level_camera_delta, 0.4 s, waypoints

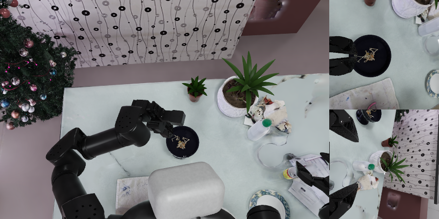R 495 921 188, -26 59 77, 95 2 31, 92. L 22 1076 318, 39 91 -10, -26 1 -97, 4. Camera 1291, 0 93 37, 100 0 0

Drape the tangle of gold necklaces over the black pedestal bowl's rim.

L455520519496498486497
